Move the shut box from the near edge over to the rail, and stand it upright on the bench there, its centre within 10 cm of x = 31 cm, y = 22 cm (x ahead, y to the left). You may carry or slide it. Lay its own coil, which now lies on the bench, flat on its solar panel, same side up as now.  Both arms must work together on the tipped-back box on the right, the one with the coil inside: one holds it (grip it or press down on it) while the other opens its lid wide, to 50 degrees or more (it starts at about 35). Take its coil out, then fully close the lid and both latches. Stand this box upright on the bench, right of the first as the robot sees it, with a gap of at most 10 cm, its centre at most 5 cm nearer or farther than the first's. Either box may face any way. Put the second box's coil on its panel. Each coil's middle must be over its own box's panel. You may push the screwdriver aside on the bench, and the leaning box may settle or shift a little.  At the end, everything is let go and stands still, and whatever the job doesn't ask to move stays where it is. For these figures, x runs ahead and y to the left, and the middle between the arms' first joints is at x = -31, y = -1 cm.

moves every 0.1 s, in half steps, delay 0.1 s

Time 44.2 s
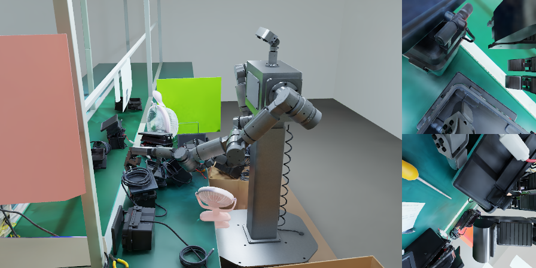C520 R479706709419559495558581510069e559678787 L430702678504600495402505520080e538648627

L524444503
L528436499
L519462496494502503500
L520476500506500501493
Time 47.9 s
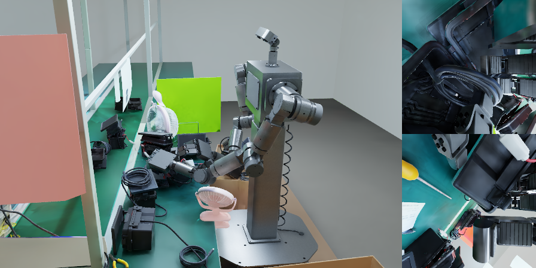C520 R479706709419559495558581510069e559678787 L454706694524574563403513521002e555662632

hold
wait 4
L492486499
L484472496
L478462496
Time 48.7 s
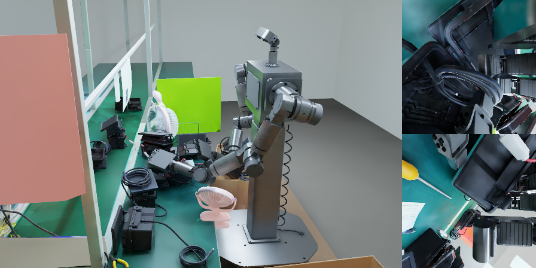C520 R479706709419559495558581510069e559678787 L454705694524574563403514521000e555662632

L474454495
L470448495
L467444492
L485442490
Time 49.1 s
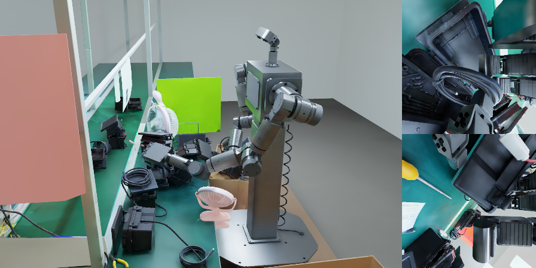C520 R479706709419559495558581510069e559678787 L448695693524574563403514521000e553662630

L501440488
L511458489
L515470490
L511484495
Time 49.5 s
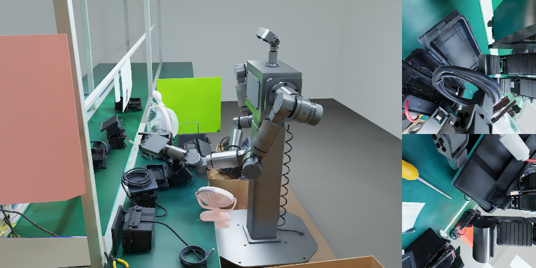C520 R479706709419559495558581510069e559678787 L448684691524574563403514521000e555664625

L502496496
hold
hold
hold
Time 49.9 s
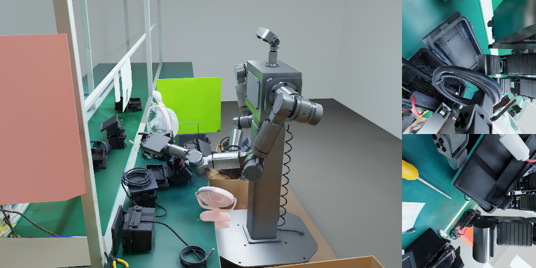C520 R479706709419559495558581510069e559678787 L449683690524575562403514521000e557666623

hold
L511492487500496498500
L523484474498492498500
L537478456494484495500
L542480452493482493500
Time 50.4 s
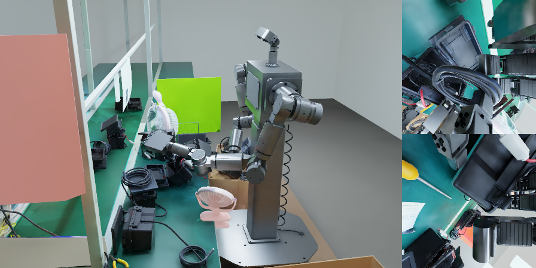C520 R479706709419559495558581510069e559678787 L452680686523573564403516516000e559668616

L531488459492486497500
L527480455492486501500e451440346
Re509500493 L524492460492488495500e459444395
Re511500493 L540502448496480485500e481456417
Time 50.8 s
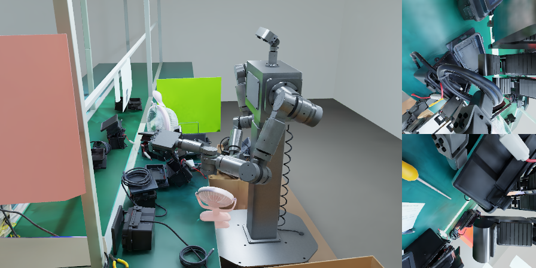C520 R479706709419559495558581510069e560678787 L459675679518575563402518506000e557665589

L550506431494466485500
L557510426494458483500
L559520424492456481500
L560526426492456481500
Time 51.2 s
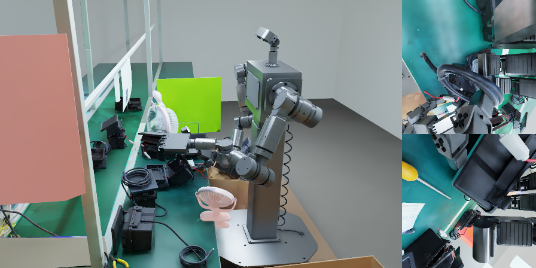C520 R479706708419559495558581510069e561678786 L470677665510577563406528481000e558662580

L554536433492456481500e548542538
L549542441492456481500e550546554
L535560456494460483500
L526576469495466487500
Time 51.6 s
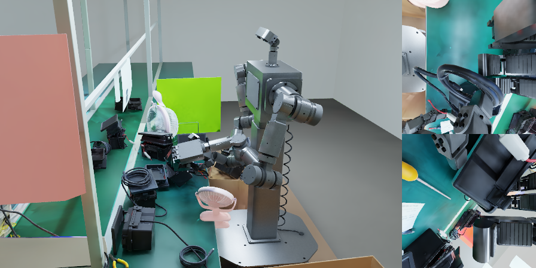C520 R479706708419559495558581510069e561678786 L480685651501580560422538451000e566669587

L516586482493470487500
L509588487493470487500
L505568494497484494500e531516546
L504552498e530512517
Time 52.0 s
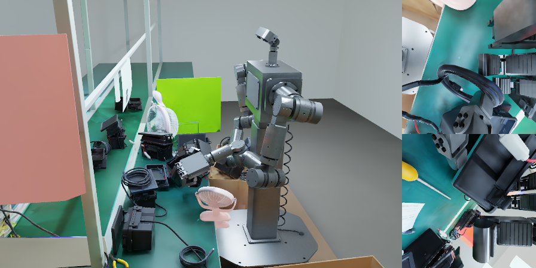C520 R479706708419559495558581510069e561678786 L483702647496583556437542434000e571673597

L501536492500500500514
L496526485500500500507
L494522483
L496522485
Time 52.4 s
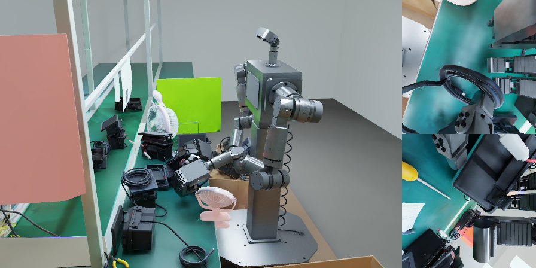C520 R479706708419559495558581510069e561678786 L483709645495582557438542433008e575674598

L498520486498500500512
L497520488498500500511
L497514490488500501521
L499510492478500500518
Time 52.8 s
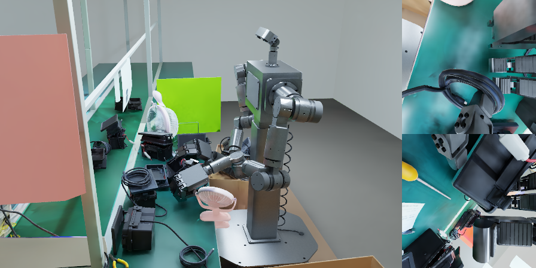C520 R479706708419559495558581510069e561678786 L482714642495584555438540432018e575674597

L496516496472498501527
L497526494466498502520
L498518498468498502515e501502544
L500508500472498501508e501502542
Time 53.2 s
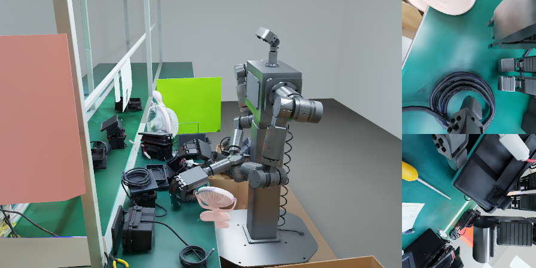C520 R479706708419559495558581510069e561678786 L481718641494594535439524425048e574674603

L500504502486500500500
hold
hold
hold
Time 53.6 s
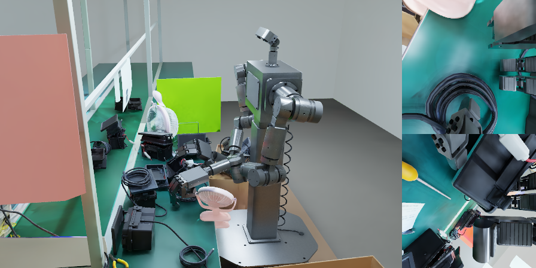C520 R479706708419559495558581510069e561678786 L481719641494596526439517422053e574674607

hold
R502502502500500498522 L500480500
R504502504500500496522 L500462500
R517504510499500488533 L498434502502502500492
R528508517500500478516 L498414504500504500492
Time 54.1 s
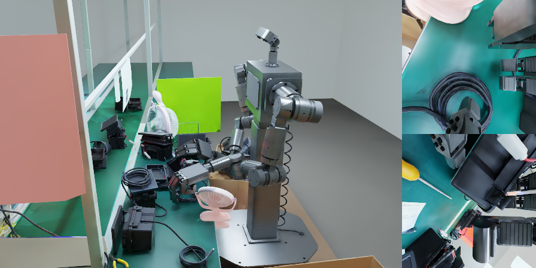C520 R480706709421561495560579510081e564679788 L481713641494596526439517423052e573674606

R538508518501500470508 L493400509499524506500
R544504517500500464500 L487398513497546508500e502496424
R545498513500498462500 L484398516495554508500e495488415
R544494507500498462500 L482400518497552510500
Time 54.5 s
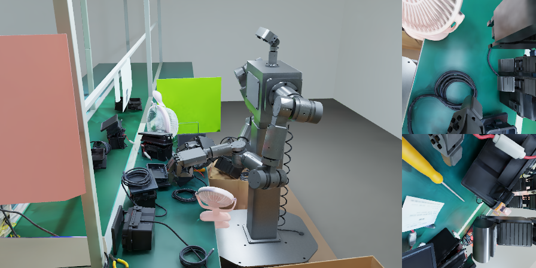C520 R486706713435576496576565510094e581680796 L479692643496597524423513438044e571673596

R544496503500500464500 L470420533497550508500
R544496503498500468500 L459440546495546508500
R540504498498500478495 L444464566497540506500e451474491
R535508496500500486495 L435482577497536506500e452480519
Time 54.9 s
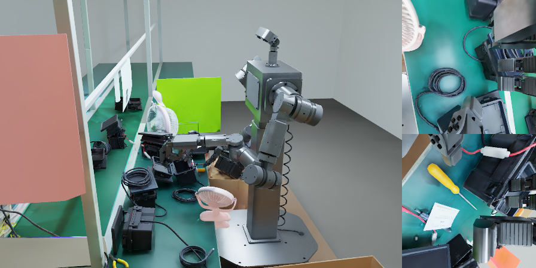C520 R495705714455589497589545510091e598676796 L472677651499598522405506469044e563666583

R530512497499500492500 L430492587497534506500
R528516497 L428494589497534506500
R525514497 L430498587497534506500
R520514498 L432502583497534506500
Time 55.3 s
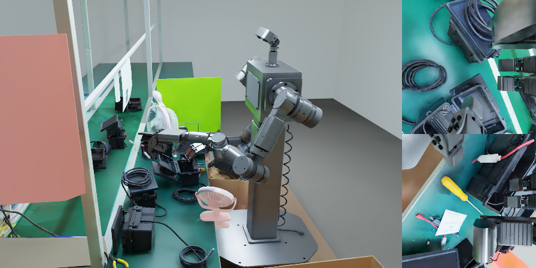C520 R501707714459591497591541509088e603674795 L458676669501598519400502494044e552661589

R516512498 L446516568498526504500
R514512498 L458530556498520502500
R510508497 L474532539498514502500
R506506499 L485526527500510502500e512516554
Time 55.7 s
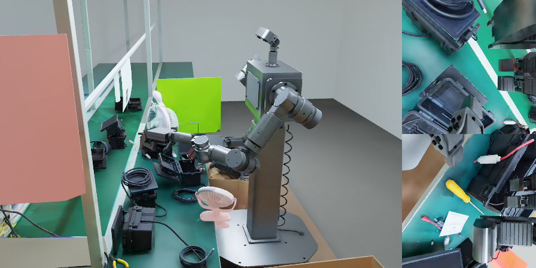C520 R503708714458591496590543509088e603674796 L447680682502599517401500511044e546659600

R504504496 L494514513
R502502498e507496493 L501504508
R502502498 L500500500
R502504498
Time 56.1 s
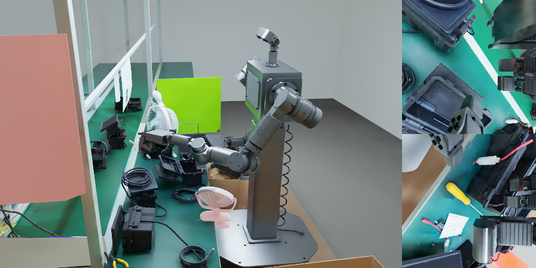C520 R504708713458591496590542509089e604674795 L445683684502599517401499514044e547661605

R502504496
R504502496
R504504498
R502504498
R502502498
R502502498
R502504498
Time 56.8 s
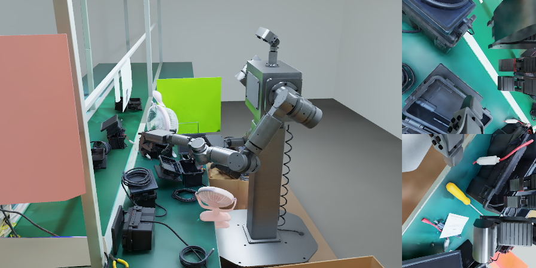C520 R504708713458591496590542509089e604674795 L445683684502599517401499515044e548661606

R502504498
R504502498
R504502498 L510510499500496500500
R502504498 L518522498
R502504496 L532540498500492500500
R502502496 L539548494500488502500
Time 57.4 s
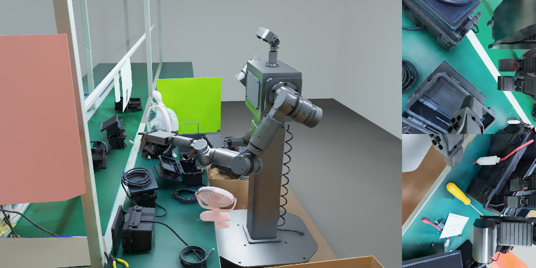C520 R504708713458591496590542509089e604674795 L448686683501599517401499512044e552664608

R502502498 L528550497502492500500
R502504498 L514548498
R502504498 L502540498
R502502498 L494536499
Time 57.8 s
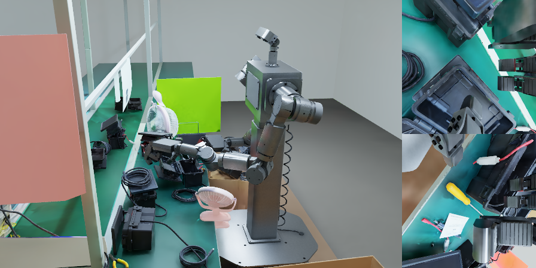C520 R504708713458591496590542509089e604674795 L452695682499599517400498507044e564670619

R504502498 L492524503500500498482
R502504498 L493514507502500498482
R502504498 L491514505500500500487
R502504498 L491518505500500500482
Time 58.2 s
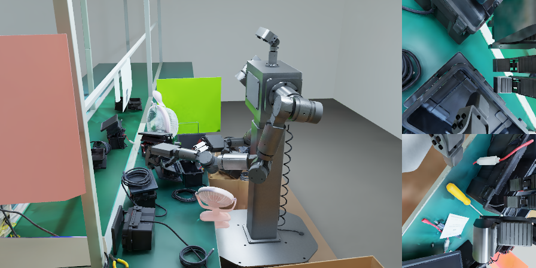C520 R504708713458591496590542509089e604674795 L451701683500599517400498507017e565669625

L493516505502500500495
L497510506
L500504504
hold
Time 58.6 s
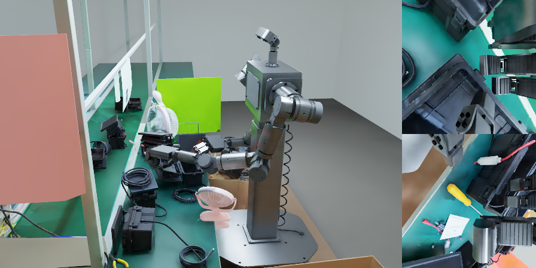C520 R504709713459591496591541509089e604674795 L449703684499598517400498507000e564668629

L498494500500498504500
L498488500499498508500
L506476503501498512500
L510466503502498516500
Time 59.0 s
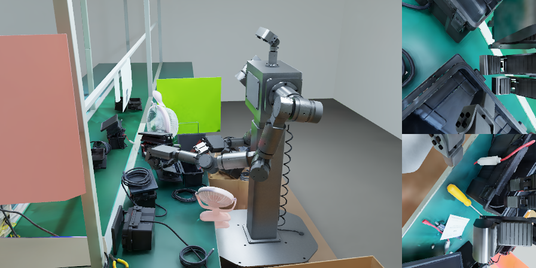C520 R504709713459591495591541510089e604674795 L450702684495599516400494506000e566668631

L513464506504498519500
L515464506504496519500
L519466508504496517500
L521468508502496516500
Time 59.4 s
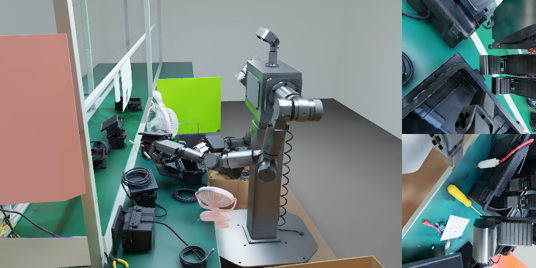C520 R504709713459591495591541510088e604674795 L452695684481597517402480504000e573669636

L523470507502498518500
L525470509504498519500
L527472509504496517500
L531476509504496517500
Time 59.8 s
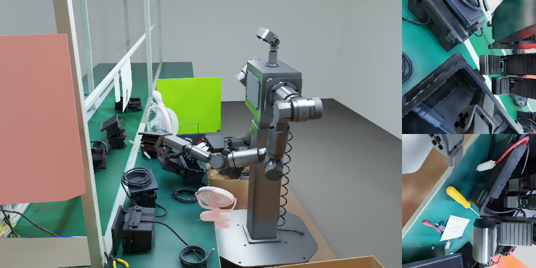C520 R504709713459591495591541510088e604674795 L457688685468593517406467501000e580668640

L533478510502498518500
L533480510502498518500
L535484510504498519500
L535486510504498517500
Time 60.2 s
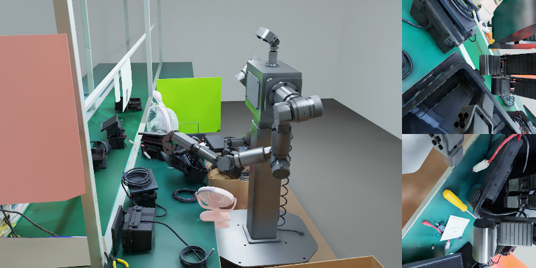C520 R504709713459591495591541510088e604674795 L463683687454587517411454499000e587668643

L527492509503498512500
L521496506501498506500
L511498505
L506500505
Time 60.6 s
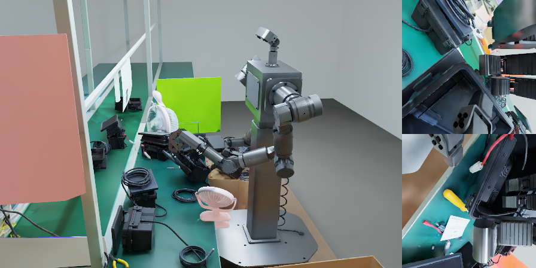C520 R505709713459591495591541510086e604674795 L468681687446583516416446496000e590667645

hold
hold
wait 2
R508500485500498498500
R517500470500496496500
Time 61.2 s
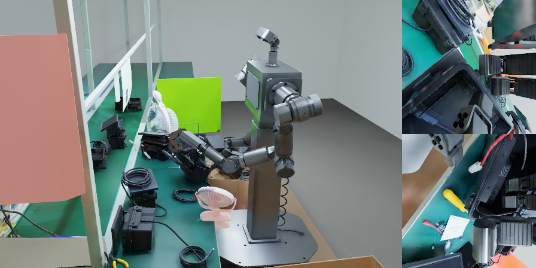C520 R505709713459591496591541510086e604673795 L468681687446583516416446496000e591667645

R512502465501494492500 L502500502
R504502466501492490500 L500496502
R495502473501492490500
R488504479501494492500
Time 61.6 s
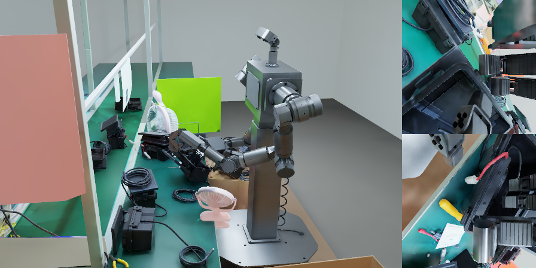C520 R506710707465593495592536515086e605673791 L468681688447583517415447496000e591667645

R483508486501494492505
R481508494501494492505 L500502502
R480508498503494492500 L502506502
R480508496503494494500 L502508500
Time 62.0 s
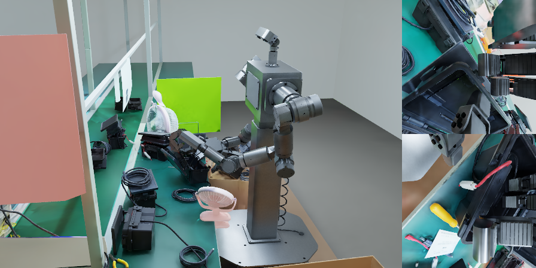C520 R503711704471595494593530520088e602673788 L468681688448584517415448496000e591667645

R482510496501496494500 L502508498
R484510498500496496500 L502506498
R488506499
R490500497
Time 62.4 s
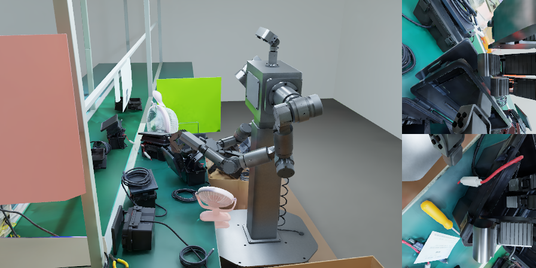C520 R500713703475597494594526522089e599674786 L469682688448583518415448496000e591667645

R494500497
hold
hold
hold
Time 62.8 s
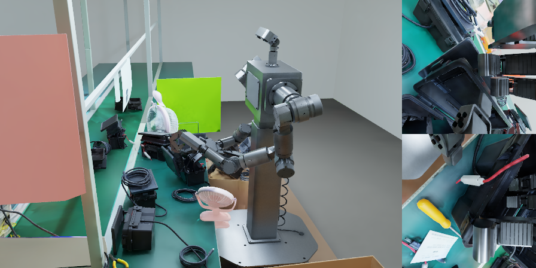C520 R499713703474596494594526523089e598674787 L469682688448583518415447496000e591667645

hold
R506496517500502504500
R513492532499504506500
R513482542499504510500
R511474547497504512500
R509470543497504512496
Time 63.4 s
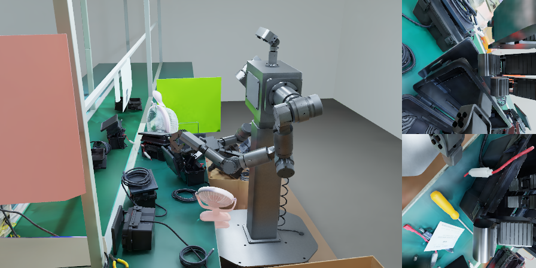C520 R500711710469595494593531520090e601675793 L469682688448583518415447496000e591667645

R510466537499504512500
R519478528499502512500
R530492523499502510500
R527510515
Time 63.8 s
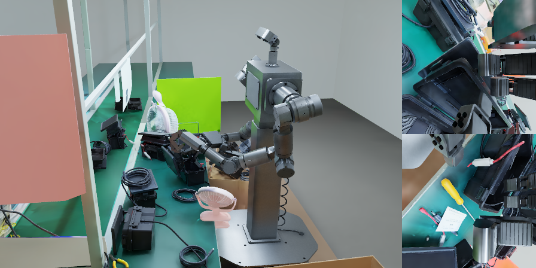C520 R503705717461592493590540517085e604674801 L469682688448583518415447496000e591667645

R521524508
R511526505 L500500500500500500516
R504526502 L500500500500500500516
R500516498 L500498502502502500530
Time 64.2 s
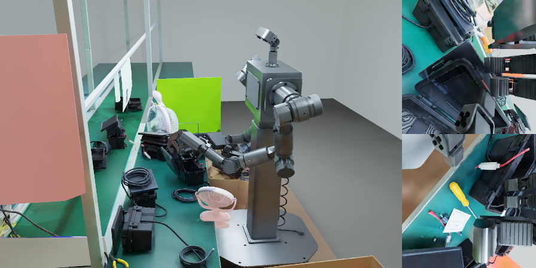C520 R506707718458591492589542516086e604674805 L469682688447583518415447496007e591667645

R500512498 L500496500500500500520
R500500500500500500500 L500500500500500500509
R500500500500500500500
R508522501
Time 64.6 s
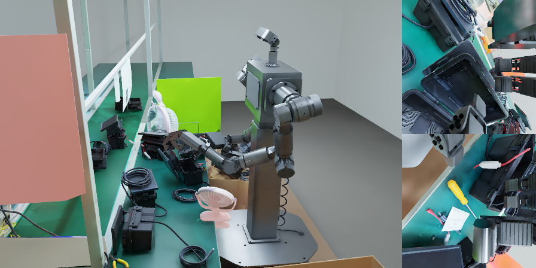C520 R506707719457590492589543515086e603674805 L469683689448583518415448497031e591667645

R504508500
R502504500
R502504498
R502504498 L496500481498490498526
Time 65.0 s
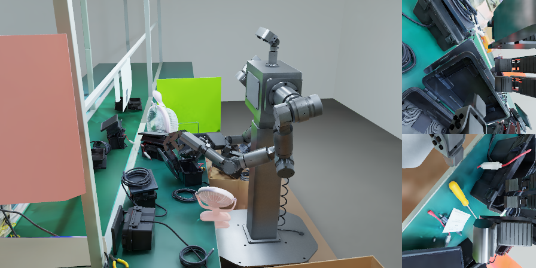C520 R506707719457590493589543515087e603675805 L469683689448584518415448497031e591667645

R502504498 L492500463498480496526
R502504498 L489508456500488486540
R502504500 L485516452500500478536
R504504500 L473520455499506472531
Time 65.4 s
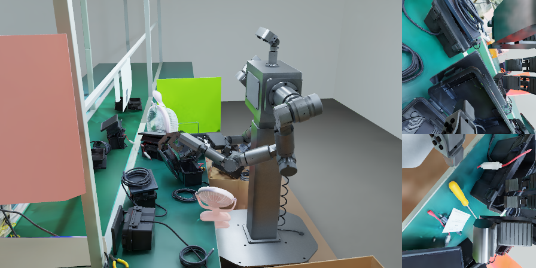C520 R506707718457590493589543515087e603675805 L467683681453587515412454490079e592667646

R504504498 L464524464498506466516
R502504498 L473524475498506464506
R502504498 L488526485498506462500
R502504498 L509516495496506465500
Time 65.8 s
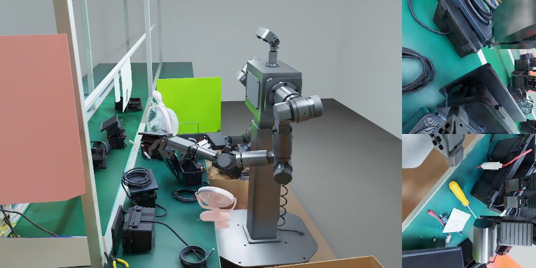C520 R506707719458590493589543515087e603675805 L462688676478596518402479495101e587672633

R502504500 L526506501495504469500
R502504500 L537486508494504477496
R502504498 L541470511496504485500
R502504498 L547462515499504490500
